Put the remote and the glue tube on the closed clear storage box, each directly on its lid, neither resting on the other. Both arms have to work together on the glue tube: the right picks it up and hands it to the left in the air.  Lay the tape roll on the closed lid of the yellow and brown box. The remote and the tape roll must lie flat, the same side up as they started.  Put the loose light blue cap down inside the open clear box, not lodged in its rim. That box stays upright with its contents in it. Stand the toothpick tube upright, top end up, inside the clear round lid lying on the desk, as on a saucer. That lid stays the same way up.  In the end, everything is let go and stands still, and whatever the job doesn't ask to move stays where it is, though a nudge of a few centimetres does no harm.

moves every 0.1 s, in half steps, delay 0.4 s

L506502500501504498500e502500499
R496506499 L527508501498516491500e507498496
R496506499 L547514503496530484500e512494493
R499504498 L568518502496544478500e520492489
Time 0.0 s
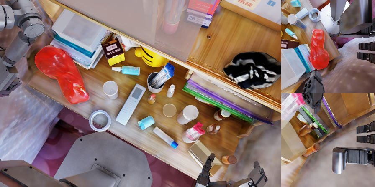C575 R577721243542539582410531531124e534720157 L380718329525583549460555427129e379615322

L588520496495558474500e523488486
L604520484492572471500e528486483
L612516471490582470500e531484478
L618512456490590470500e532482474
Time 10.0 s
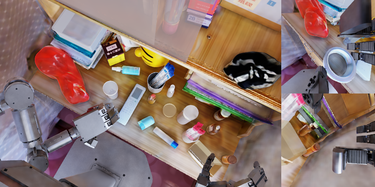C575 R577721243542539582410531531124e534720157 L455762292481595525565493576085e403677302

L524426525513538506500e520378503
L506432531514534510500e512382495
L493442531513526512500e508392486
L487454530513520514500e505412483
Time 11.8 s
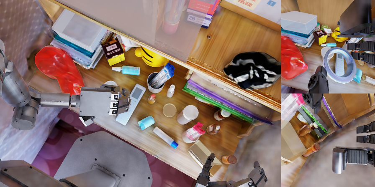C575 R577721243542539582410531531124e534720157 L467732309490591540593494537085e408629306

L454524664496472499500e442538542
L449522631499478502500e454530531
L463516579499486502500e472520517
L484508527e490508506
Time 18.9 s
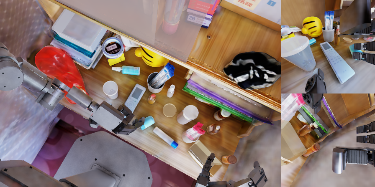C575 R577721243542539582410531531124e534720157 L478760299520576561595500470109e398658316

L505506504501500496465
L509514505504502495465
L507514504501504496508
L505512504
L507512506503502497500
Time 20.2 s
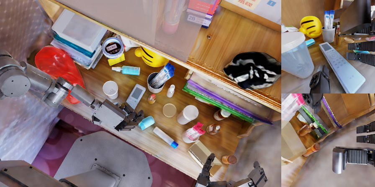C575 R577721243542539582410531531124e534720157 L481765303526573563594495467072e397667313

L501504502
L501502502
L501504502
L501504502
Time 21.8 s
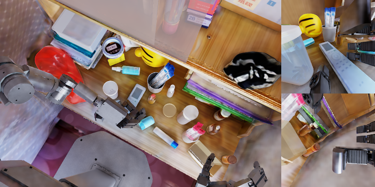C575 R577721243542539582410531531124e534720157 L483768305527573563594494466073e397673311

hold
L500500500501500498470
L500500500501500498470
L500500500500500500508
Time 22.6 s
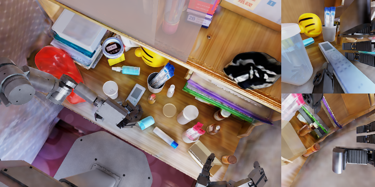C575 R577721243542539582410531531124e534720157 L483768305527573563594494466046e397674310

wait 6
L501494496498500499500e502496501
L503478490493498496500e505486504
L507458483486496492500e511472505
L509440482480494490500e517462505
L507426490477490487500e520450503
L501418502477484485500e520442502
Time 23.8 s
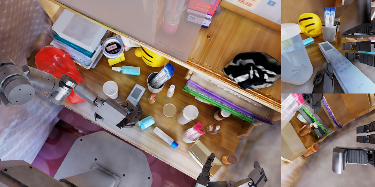C575 R577721243542539582410531531124e534720157 L483767305528574561594492467045e398671310

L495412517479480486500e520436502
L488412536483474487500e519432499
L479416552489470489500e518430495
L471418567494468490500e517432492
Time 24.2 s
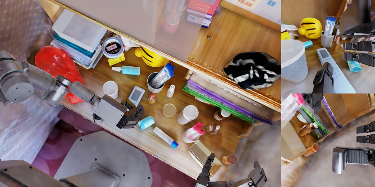C575 R577721243542539582410531531124e534720157 L484751302531581550595478477044e401662311

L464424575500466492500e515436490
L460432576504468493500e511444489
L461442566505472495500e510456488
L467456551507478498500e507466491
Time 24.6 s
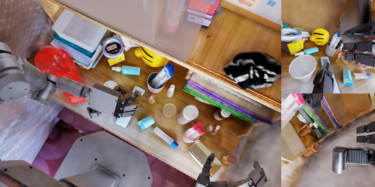C575 R577721243542539582410531531124e534720157 L480733312528583549595468500044e405648310

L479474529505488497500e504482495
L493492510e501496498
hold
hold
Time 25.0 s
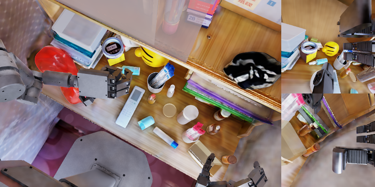C575 R577721243542539582410531531124e534720157 L472722325520580557592465517044e407639308

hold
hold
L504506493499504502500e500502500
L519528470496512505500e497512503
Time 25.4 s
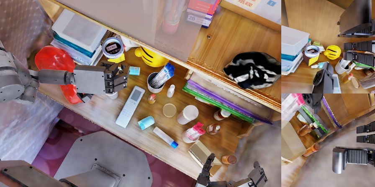C575 R577721243542539582410531531124e534720157 L471719327520579558591463519044e407638308

L533552443493522509500e493530510
L538572423493530510500e490544514
L537582419496534513500e487554515
L532590422501534517500e484558514
L524592436510532517500e482562512
L514590456516528517500e481562507
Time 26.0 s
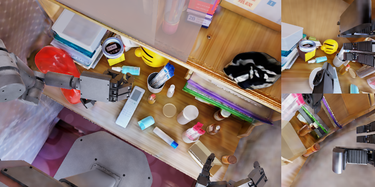C575 R577721243542539582410531531124e534720157 L477730316523582553595469506044e406643309

L506584477518522516500e482558505
L501574496519514514500e483550501
L498558506518510511500e487538501
L498534506510506507500e492522500
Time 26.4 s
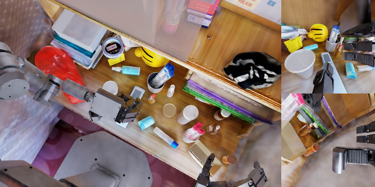C575 R577721243542539582410531531124e534720157 L482747304525582551597481484044e403654312

L499512502e496508501
hold
hold
hold
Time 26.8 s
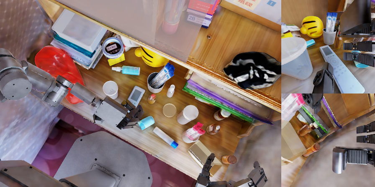C575 R577721243542539582410531531124e534720157 L482761303523578559596493472044e400663312

hold
L500500500500500500530
L500500500500500500530
L500500500500500500511
hold
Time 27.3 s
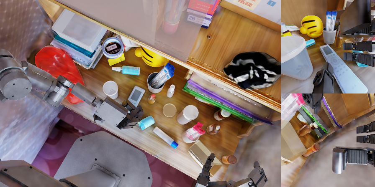C575 R577721243542539582410531531124e534720157 L482761303523577559596493472044e400664312

hold
hold
L501502504506506493500
L502504507512512487500
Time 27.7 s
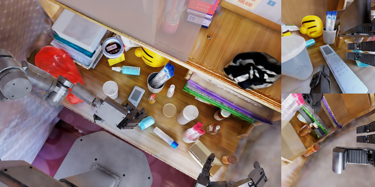C575 R577721243542539582410531531124e534720157 L482761303523577559596493472071e399665312

L499510502508510492500
L499514496504504499500
L501512496504502501500
L501510496504500501500
L501510498
L500510500
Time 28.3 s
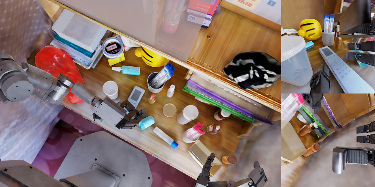C575 R577721243542539582410531531124e534720157 L483763304531572562593490466071e398668312

L502508501502502501500
L501508502
L502508501
L502506501
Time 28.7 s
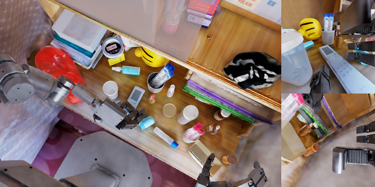C575 R577721243542539582410531531124e534720157 L483765304530571564593491465071e398670311

L500504500502500501500
L500502500
L501502502
L503504503
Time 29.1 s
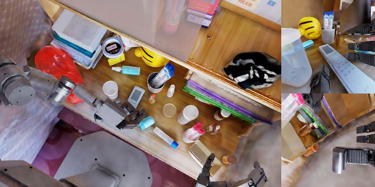C575 R577721243542539582410531531124e534720157 L483767304530570564593492465071e398672310

L501504502
L501502502
L501502502
L501504502
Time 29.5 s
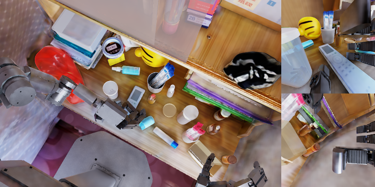C575 R577721243542539582410531531124e534720157 L484767305530570565593492465071e398673309

L501504502
L502502501
L502502501
L501502502
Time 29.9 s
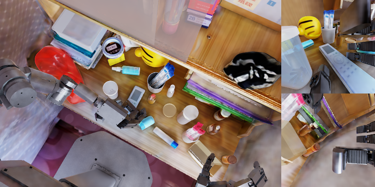C575 R577721243542539582410531531124e534720157 L484768306530570565593492465071e398674309

hold
hold
hold
hold
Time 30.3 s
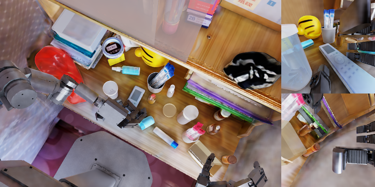C575 R577721243542539582410531531124e534720157 L484769306530570565593492465071e398675308

L500500500500500500467
L500500500500500500467
L500500500500500500506
hold
L500500500500500500506
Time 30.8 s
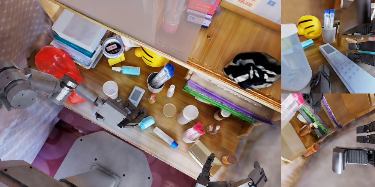C575 R577721243542539582410531531124e534720157 L484769306530570565593492465056e398675308

hold
hold
hold
hold
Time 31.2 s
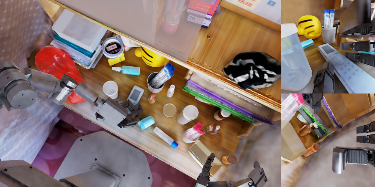C575 R577721243542539582410531531124e534720157 L484769306530570565593492465040e398675308

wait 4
L501496498e502496501
L504480493492498498500e506486502
L510460488483494493500e511476505
L511442489480492490500e515464506
L508430494476488489500e519452507
L505420504475482487500e519444505
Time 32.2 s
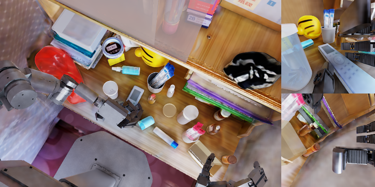C575 R577721243542539582410531531124e534720157 L484767305530572563593491465041e399673308

L501414517477478487500e519436505
L493412531479474488500e520432502
L483414547484470489500e519428499
L474420557490466491500e516430496
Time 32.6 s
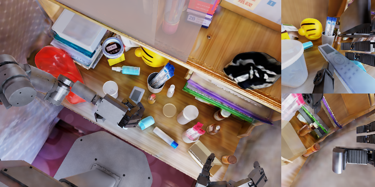C575 R577721243542539582410531531124e534720157 L486753303531579553595478477041e402664309

L466424567494466492500e514434494
L459430572498466493500e511440489
L456438569504468495500e510446488
L457448558507474498500e507456490
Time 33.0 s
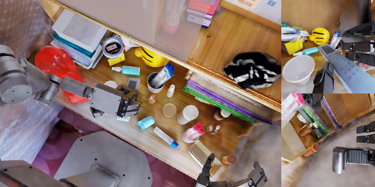C575 R577721243542539582410531531124e534720157 L483737311528583549595469498041e406651309

L467460545506482500500e505466491
L480478526502490499500e502482494
L491492510e501494498
hold
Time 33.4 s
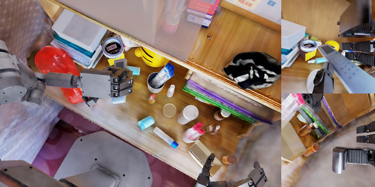C575 R577721243542539582410531531124e534720157 L473721326518582555591465523041e408639307

hold
hold
hold
L500500515503496503500e500496500
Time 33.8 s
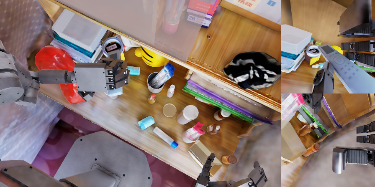C575 R577721243542539582410531531124e534720157 L471718329516581557589464526041e408636307

L494502557509484507500e495494505
L485504606516470509500e489494511
L470504645519458514500e483492516
L449500666516448517500e480486519
L431498672512442518500e476484520
L416500659504442516500e473486522
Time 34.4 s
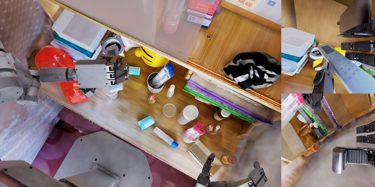C575 R577721243542539582410531531124e534720157 L469719337508579561588466532041e408635307

L408502636496446513500e474486520
L412504606490452512500e476486518
L424506576490460507500e479488515
L444508551489470503500e482494512
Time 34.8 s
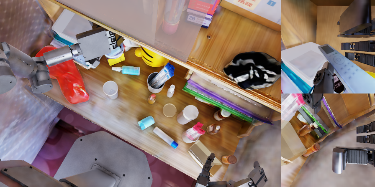C575 R577721243542539582410531531124e534720157 L457719373472570566574471561041e403632311

L468506526491482502500e490496507
L490502507496494501500e497498503
hold
hold
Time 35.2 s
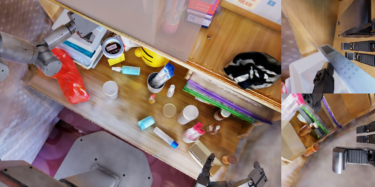C575 R577721243542539582410531531124e534720157 L438721395446570546549481585041e399630315

hold
hold
L500504506499498502500
L501508513498494506500
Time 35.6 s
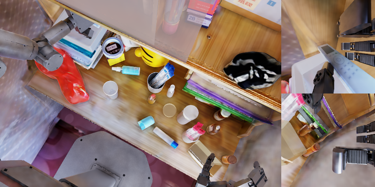C575 R577721243542539582410531531124e534720157 L437721397445571543546483587041e398629315

L501510513496494505500
L501510511497496503500
L500510508499496504500
L500508506499496504500
L500508506497496503500
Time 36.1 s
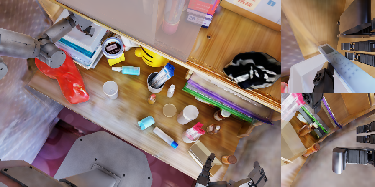C575 R577721243542539582410531531124e534720157 L437721399442570541544485589041e398630315

L500508506
L501506504499498502500
L499504504499498504500
L499504502
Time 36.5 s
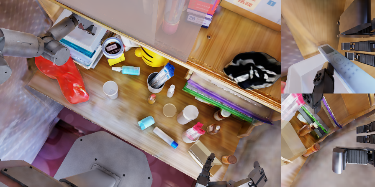C575 R577721243542539582410531531124e534720157 L437723401439569538542487590041e400632314

L499506502
L501506502
L500506500
L500504500
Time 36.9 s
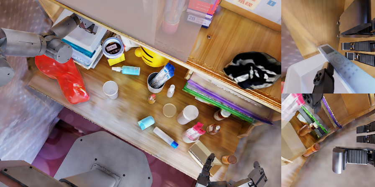C575 R577721243542539582410531531124e534720157 L437724402437568537541489591041e400633314

L500504500500498500500
L500504500
L500506500
L500506500
